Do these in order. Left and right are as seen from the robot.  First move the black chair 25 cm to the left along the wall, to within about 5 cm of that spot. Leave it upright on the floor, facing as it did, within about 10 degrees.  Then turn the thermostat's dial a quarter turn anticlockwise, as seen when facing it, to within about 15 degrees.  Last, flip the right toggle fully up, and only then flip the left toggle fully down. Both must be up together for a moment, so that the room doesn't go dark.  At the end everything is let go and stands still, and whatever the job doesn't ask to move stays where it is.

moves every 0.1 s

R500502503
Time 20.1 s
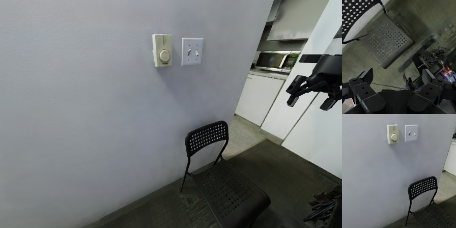C531 R616548335498600499596502472085

R501507511499502501500
R502515524499503501500
R503527539498506502500
R505540555497508503500
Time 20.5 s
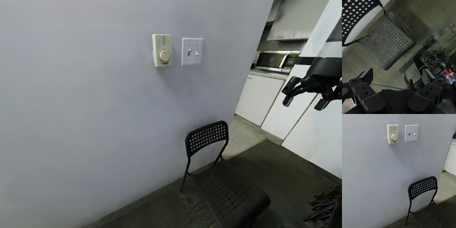C531 R617551340497600499595502469085

R508555568495511504500
R512571578494513505500
R516588585493515505500
R520604587493517506500
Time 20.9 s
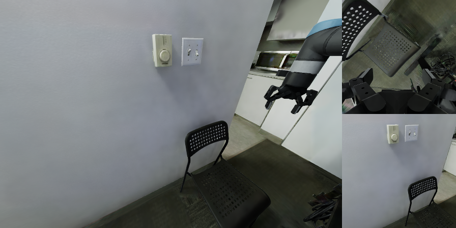C531 R619566358493600495592504460085

R517585566494513505500
R520597563494514505500
R523610559493515506500
R519590544495512504500
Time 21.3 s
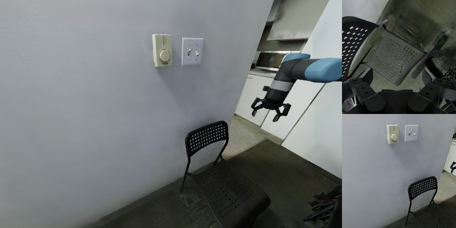C531 R624588375488599492586506449085

R522607542494514505500
R525621537493516506500
R520599526494513505500
R522614521494515505500
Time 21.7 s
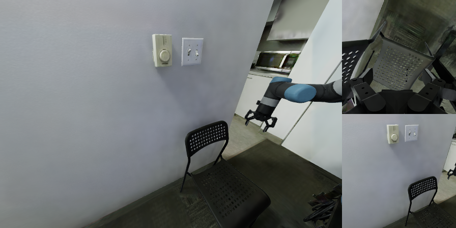C531 R629613385483598489579507439085

R522624513493516506500
R517601507495513504500
R518612500494514505500
R517617491494514505500
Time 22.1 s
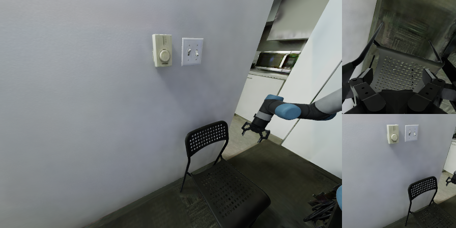C531 R634640388478597487571507430085

R516626482493516506500
R511600482494512505500
R509598476494513505500
R506592472494512505500
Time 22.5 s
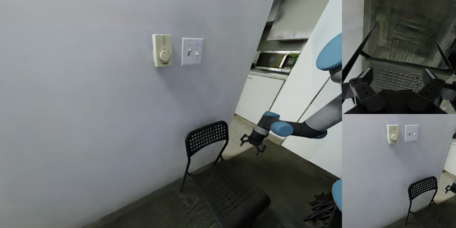C531 R637663386473595485564506423085

R504589468495512505500
R502582467495511504500
R500569469496510504500
R499551475497507503500
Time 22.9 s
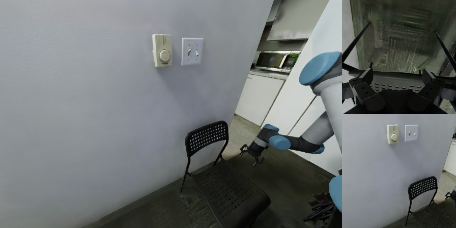C531 R638685379468593485555505417085

R499533482498505502500
R499519488498503501500
R499510492
R499505494
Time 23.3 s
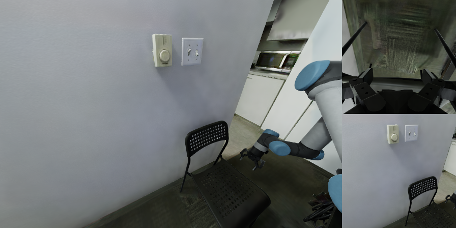C531 R638691376466593485553505415085

R499503495
R499502496
R499502497
R499501497
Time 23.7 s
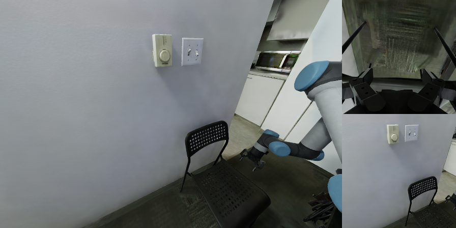C531 R638691375466593484552504415085

hold
hold
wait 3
R498505503502500497500
R496511504504500493500
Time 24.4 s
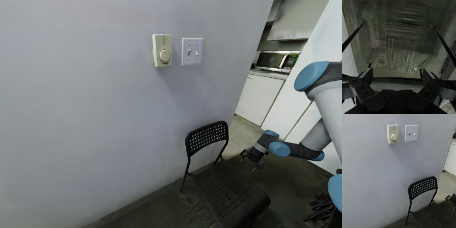C531 R638692375466593484552504415085

R494516506505500490500
R494516505505500490500
R492517504505499489500
R490518502505499488500
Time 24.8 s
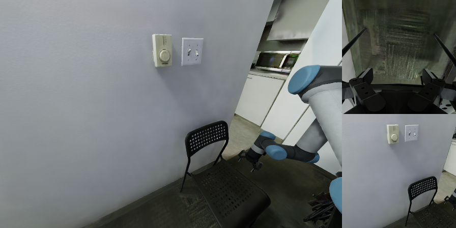C531 R636696376474596488552503415085

R488519502506499487500
R489516501505500489500
R487516500505500489500
R486516499505500489500
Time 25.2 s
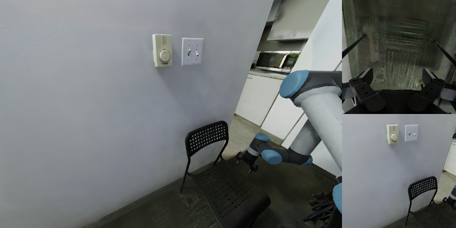C531 R634700376484598492553502415085

R484516498505500489500
R486514498505500490500
R485513497505500491500
R484513497505500491500
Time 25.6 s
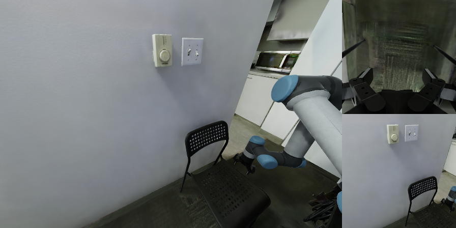C531 R631703375492600496553501415085

R482513496504500491500
R484511496504500493500
R482508495503499495500
R481505494502499497500
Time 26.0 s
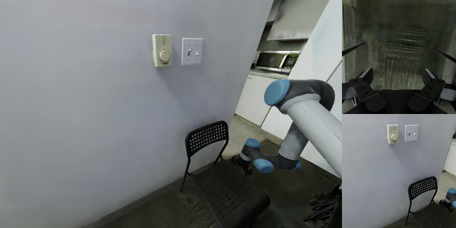C531 R627706374499600499553500415085

R479502493
R478501491
R477501490
R476500490
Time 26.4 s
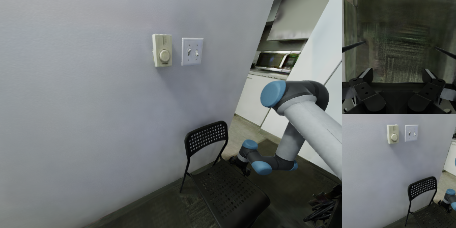C531 R622706373500600500553500415085

R475501489
R479501490
R479501490
R478501489
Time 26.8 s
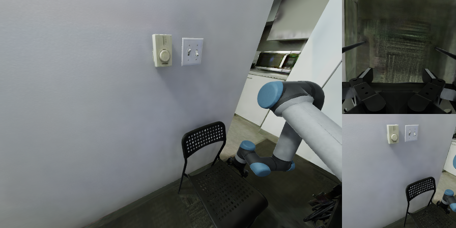C531 R617706371500600501553501415085

R477500488
R475500488
R475500487
R474500487
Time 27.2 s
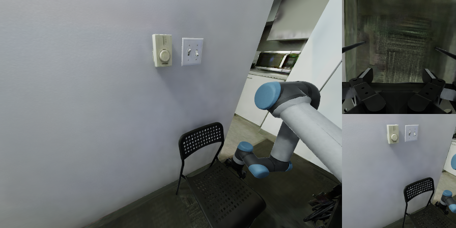C531 R612706368500600500553500415085

R474500488
R478500490
R478500490
R478500490
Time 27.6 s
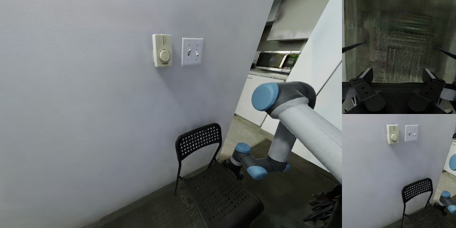C531 R607706366500600500553500415085

R477500489
R476500488
R475500488
R475500488
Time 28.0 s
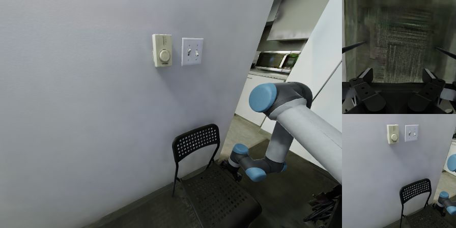C531 R602706364500600501553500415085

R475500488
R479500490
R478500490
R478500490
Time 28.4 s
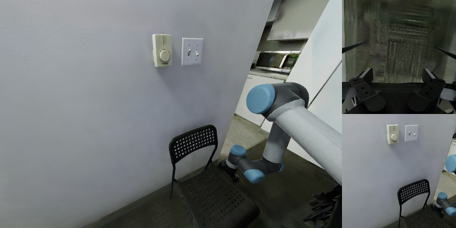C531 R597706361500600500553500415085

R476500490
R475500489
R475500489
R474499489
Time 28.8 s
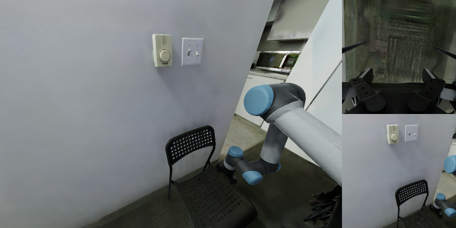C531 R593706359500600500553500415085

R474499489
R500500500
hold
R504500502
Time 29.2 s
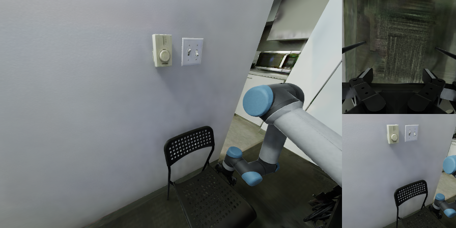C531 R591706358500600500553500415085

R504500502
R502500501
hold
hold
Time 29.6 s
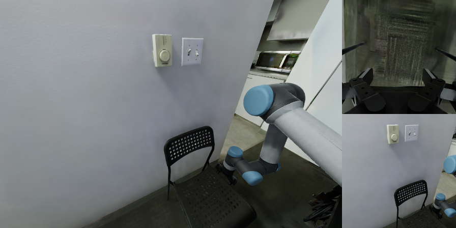C531 R592706359500600500553500415085

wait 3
R493500497
R488500495
R483500493
R480500491
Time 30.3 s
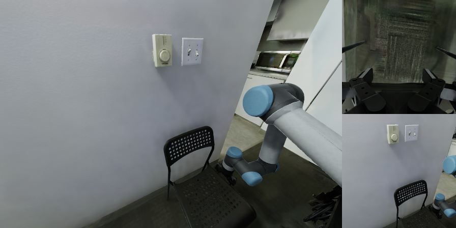C531 R590706358500600500553500415085

R478500491
R477500490
R476499490
R476499490
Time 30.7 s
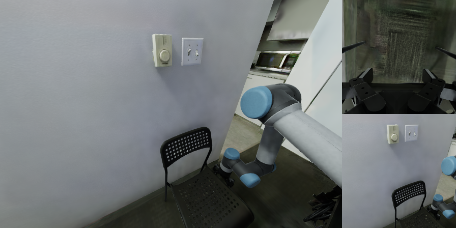C531 R585706355500600500553500415085

R475499490
R476499491
R477498492
R478498493
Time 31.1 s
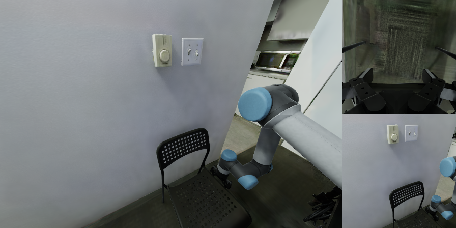C531 R580707353500600500553500415085

R480498494
R481498495
R483498495
R484498496
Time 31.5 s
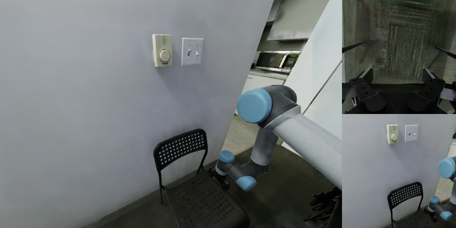C531 R576707351500600500553500415085

R485497496
R486497497
R487497497
R488498498
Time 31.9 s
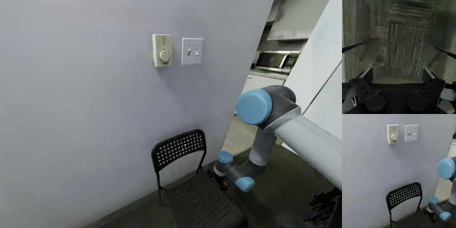C531 R574707349500600500553500415085

R489498499
R490498499
R490498499
R491498499
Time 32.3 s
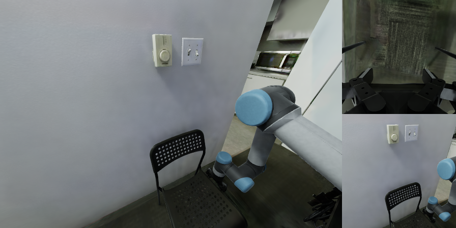C531 R572707349500600500553500415085

R491497499
R492497499
R493497500
R493498500
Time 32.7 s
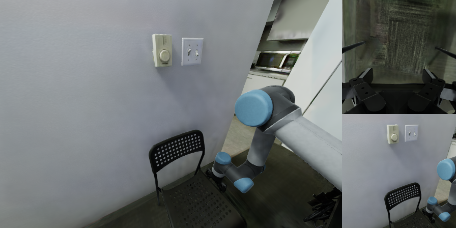C531 R571707348500600500553500415085

R493498500
R493498500
R493498500
R493498500
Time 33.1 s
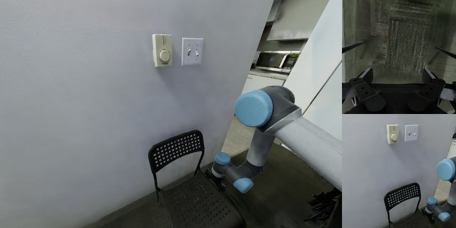C531 R570707348500600500553500415085

R493498500
R493498500
R493498500
R494498500
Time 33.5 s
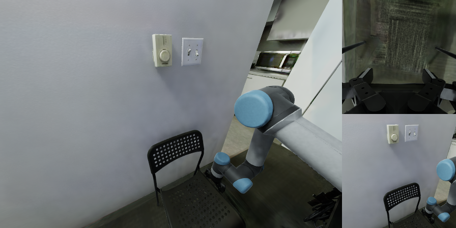C531 R569707348500600500553500415085

R495498500
R496497501
R496497501
R497498501
R497498501
R497498502
R497498502
R497498502
R506475506
R515453510
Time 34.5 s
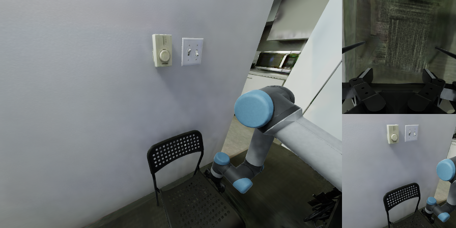C531 R569705348500600500553500415085

R515430510505497498500
R513414509510494497500
R508430507510494497500
R502425504515491496500
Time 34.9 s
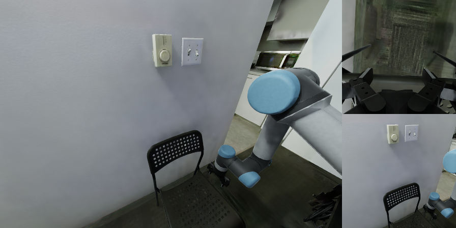C531 R572689349502600505556503417085

R497421503518488495500
R492412501521486494500
R492429501517488495500
R489424500519487495500
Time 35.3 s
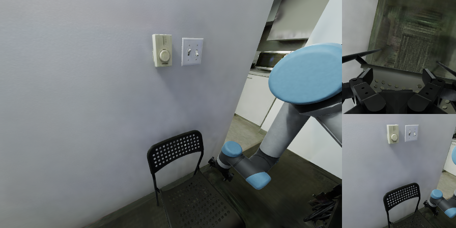C531 R571671350505598520565512425085

R486421499520487494500
R483412498522485494500
R486429499517488495500
R484425498518487495500
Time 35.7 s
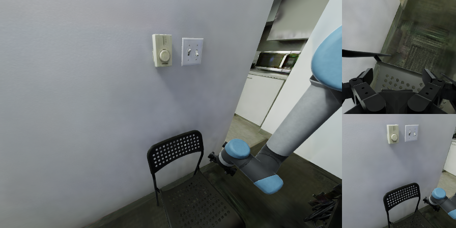C531 R567652349506593536573520435085

R482421497519487495500
R478413497521486494500
R482430497518488495500
R480425497519488495500
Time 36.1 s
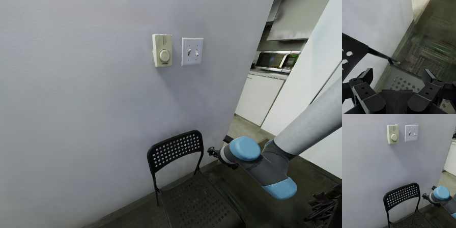C531 R563635349505586550581526447085

R479422496520487494500
R476414496522485494500
R480430497517488495500
R478426496519487495500
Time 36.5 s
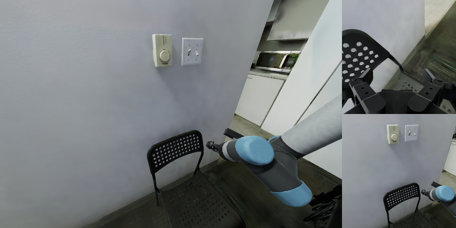C531 R558617348503577564587529461085

R477422496520487494500
R473414497521486494500
R478430498517489495500
R475425499518488495500
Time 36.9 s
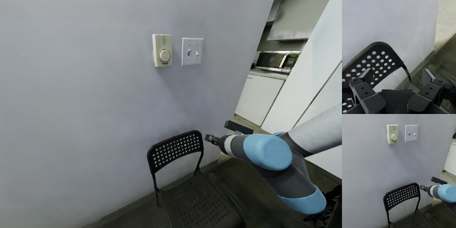C531 R553601347499567574592530473085

R472422502518488495500
R467415504520487495500
R473431504516489496500
R469428505516489496500
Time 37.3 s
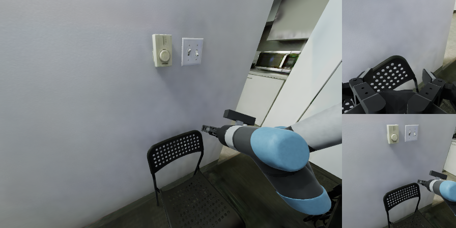C531 R546582348493555583595529489085

R466425507517488496500
R460419510519487495500
R467434509515490496500
R464431510516490496500
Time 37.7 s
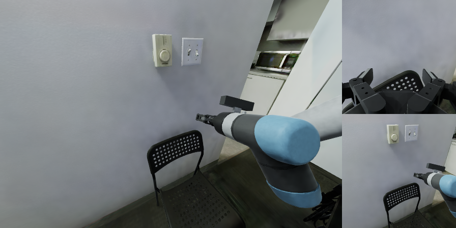C531 R537566350487544589597525502085

R461428512517489496500
R455422515519488496500
R464437512515490496500
R460435514516490496500
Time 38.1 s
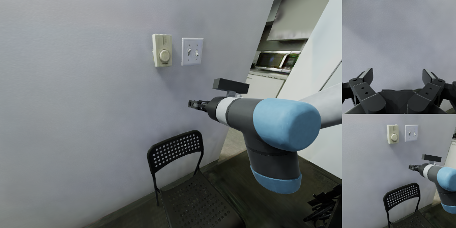C531 R528550353480532593597521514085

R457434515516489495500
R450428518518488495500
R459442515514490496500
R456439516515490496500
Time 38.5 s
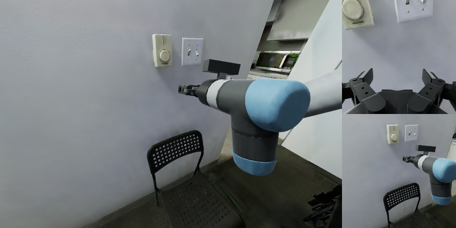C531 R518534357472521594596515525085

R453438518516489496500
R447432520517488495500
R458445517514491496500
R455442518515490496500
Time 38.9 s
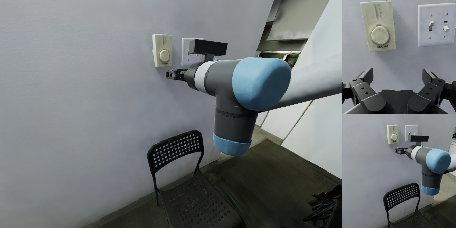C531 R506520361464510593593508535085

R452440520516490496500
R462452516513492497500
R472465512509494497500
R484479508505497498500
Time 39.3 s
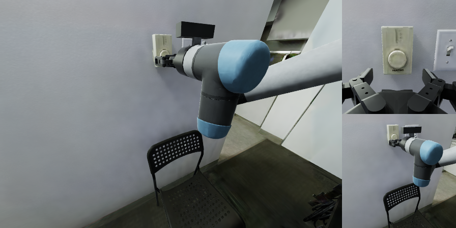C531 R497510364458502591591501542085

R493489504503499499500
R497494503
R499497502
R500498502
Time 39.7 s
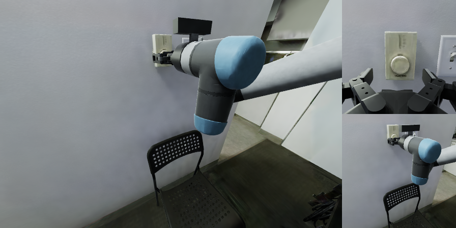C531 R495507365457500590590500543085

hold
hold
hold
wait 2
R500501502500500500473
